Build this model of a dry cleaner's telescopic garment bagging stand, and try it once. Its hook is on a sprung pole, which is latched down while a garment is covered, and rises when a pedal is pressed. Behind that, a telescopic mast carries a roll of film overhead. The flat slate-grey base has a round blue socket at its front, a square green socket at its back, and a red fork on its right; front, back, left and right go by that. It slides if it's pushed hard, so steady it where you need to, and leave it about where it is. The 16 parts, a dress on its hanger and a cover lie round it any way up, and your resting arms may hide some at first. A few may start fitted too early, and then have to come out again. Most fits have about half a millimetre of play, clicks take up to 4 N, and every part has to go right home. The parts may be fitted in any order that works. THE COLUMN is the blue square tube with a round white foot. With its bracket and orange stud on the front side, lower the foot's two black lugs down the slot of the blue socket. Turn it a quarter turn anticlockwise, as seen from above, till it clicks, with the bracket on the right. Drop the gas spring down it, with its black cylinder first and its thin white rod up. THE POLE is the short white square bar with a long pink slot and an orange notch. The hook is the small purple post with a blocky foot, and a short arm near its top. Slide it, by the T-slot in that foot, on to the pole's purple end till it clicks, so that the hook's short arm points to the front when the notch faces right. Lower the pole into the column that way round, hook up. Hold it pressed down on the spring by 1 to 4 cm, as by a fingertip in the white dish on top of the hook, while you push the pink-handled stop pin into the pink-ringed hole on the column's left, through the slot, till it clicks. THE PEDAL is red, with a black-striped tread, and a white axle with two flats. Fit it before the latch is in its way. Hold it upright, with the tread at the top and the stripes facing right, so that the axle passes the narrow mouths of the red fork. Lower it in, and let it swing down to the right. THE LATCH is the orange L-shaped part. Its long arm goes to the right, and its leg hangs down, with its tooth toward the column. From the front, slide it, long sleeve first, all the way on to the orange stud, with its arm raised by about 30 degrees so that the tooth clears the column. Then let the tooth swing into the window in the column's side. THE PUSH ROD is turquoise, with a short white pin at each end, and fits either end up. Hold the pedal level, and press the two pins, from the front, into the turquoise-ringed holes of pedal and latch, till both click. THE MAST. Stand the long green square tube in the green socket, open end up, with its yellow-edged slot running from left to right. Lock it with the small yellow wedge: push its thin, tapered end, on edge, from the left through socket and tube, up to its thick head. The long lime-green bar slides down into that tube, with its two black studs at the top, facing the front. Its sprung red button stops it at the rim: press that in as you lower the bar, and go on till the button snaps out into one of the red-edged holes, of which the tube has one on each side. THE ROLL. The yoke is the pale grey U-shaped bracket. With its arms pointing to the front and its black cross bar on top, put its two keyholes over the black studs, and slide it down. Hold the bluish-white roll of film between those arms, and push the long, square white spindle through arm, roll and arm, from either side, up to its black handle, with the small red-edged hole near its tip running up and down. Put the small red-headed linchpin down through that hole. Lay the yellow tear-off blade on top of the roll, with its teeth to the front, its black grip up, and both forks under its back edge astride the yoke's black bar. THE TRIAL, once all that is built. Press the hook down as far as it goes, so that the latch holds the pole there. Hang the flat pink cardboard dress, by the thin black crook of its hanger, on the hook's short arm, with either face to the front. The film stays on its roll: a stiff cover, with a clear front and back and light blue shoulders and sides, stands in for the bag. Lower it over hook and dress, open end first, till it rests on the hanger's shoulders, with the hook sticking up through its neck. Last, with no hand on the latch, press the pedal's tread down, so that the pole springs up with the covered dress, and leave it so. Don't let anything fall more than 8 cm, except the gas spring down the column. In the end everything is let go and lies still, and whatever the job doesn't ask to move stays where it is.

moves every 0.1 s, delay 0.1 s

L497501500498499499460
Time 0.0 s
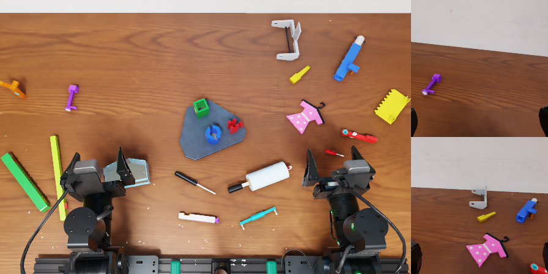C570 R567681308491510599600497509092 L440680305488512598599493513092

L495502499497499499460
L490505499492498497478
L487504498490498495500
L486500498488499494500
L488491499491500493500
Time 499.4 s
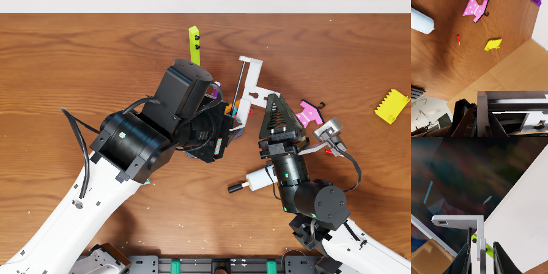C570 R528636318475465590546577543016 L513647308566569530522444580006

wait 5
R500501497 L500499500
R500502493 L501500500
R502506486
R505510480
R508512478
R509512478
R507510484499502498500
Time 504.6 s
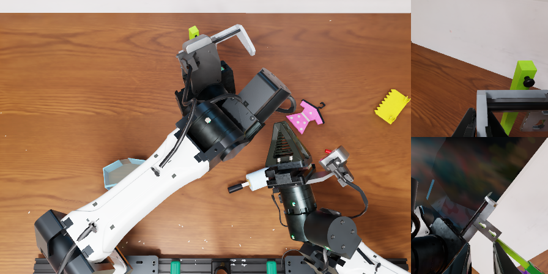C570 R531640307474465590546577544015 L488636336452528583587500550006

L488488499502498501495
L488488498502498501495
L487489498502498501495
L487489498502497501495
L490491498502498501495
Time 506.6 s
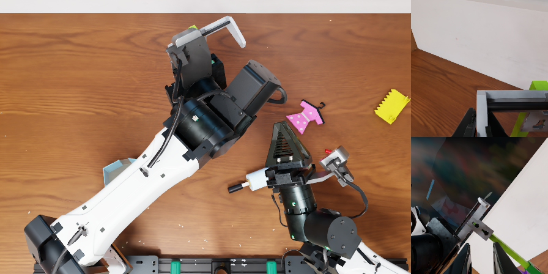C570 R531640307474465590546577544015 L483633337450525583585500552006

L499501502
hold
L502501500
L502501500
L502501500
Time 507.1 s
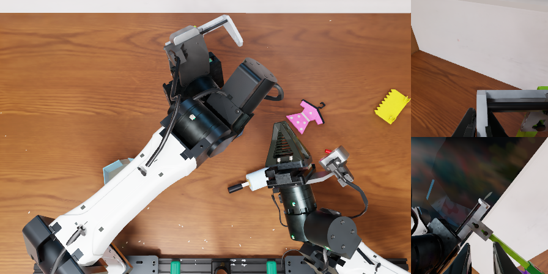C570 R531640307474465590546577544015 L482633338449524583585501552006

hold
hold
hold
hold
hold
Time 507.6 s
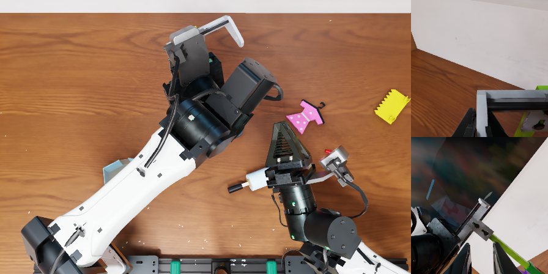C570 R531640307474465590546577544015 L483633338451526583586500551006

L500500501
L499500502500499501495
L498499504
L498499505
L499499505
L500500504500500500495
L501500503
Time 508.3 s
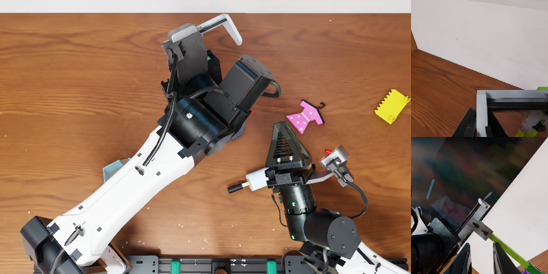C570 R531640307474465590546577544015 L482633339450526583586501551006

L501500503
L501500502
L500500502
L501500502
hold
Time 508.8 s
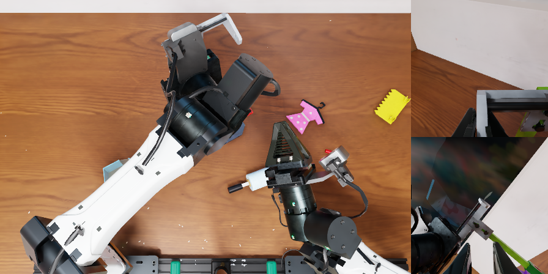C570 R531640307474465590546577544015 L482633339450526583586501551006

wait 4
L501501501
L501502500
L501504500
L501507500499500500495
L501509499
L501512499
L501512499
L501513499498500500495
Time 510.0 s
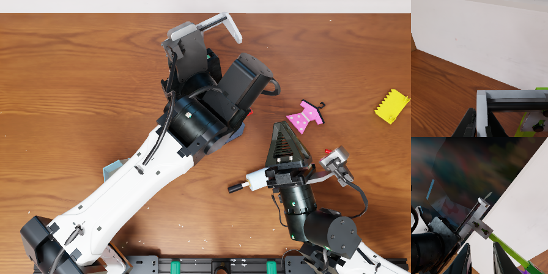C570 R531640307474465590546577544015 L482633339450526583586500551006

L501512499
L501511499
L501511499
L501511499
L501511499
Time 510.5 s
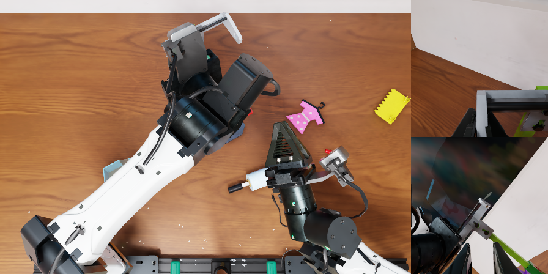C570 R531640307474465590546577544015 L482634339450526583586499551006

L501509499
L501506499
L500504499
L500502499
hold
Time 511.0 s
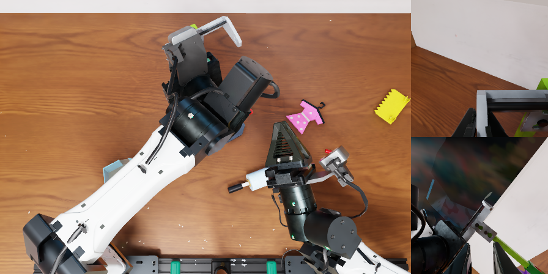C570 R531640307474465590546577544015 L482636339450527583586500552006

hold
L500501499499501501514
L500501499499500501512
L500500499499500501508
L500498500
L501497501
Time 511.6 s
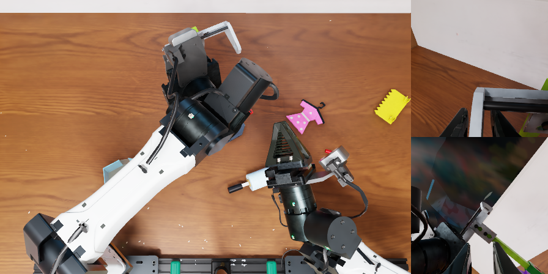C570 R531640307474465590546577544015 L482637339450527582586502552017

L501497501
L501497501
L501497501
L501497501
L500496501
L500496500
L500496500
L500497500
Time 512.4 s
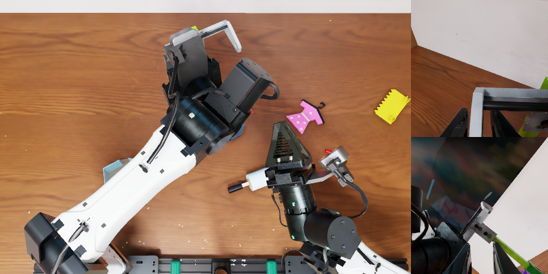C570 R531640307474465590546577544015 L482637339450527582586502552017

L500497500
L500498500
hold
hold
hold
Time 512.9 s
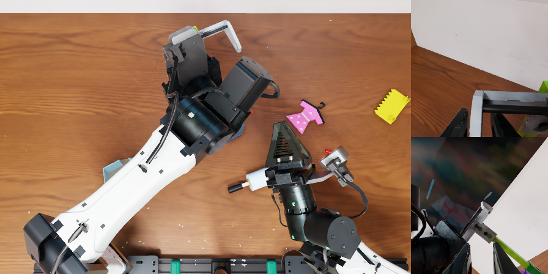C570 R531640307474465590546577544015 L482636339450527582586501552017

R499506503497500501485 L501499498
R499511506495500501485 L503499497
R497523510489499503500 L507497491
R494533514484498505500 L510495486
R497526512487499506500 L509495489
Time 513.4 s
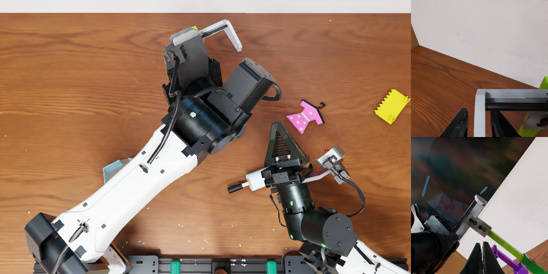C570 R529645308472472592546580539000 L483636337450528582586504552017

R498526513487499508500 L509493489504499497500
R498529515485499509500 L509493486503499498500
R497528514486499507500 L510494487503499498500
R495527514486498509500 L508494490504499497500
R493528515484497510500 L506495492504499497500
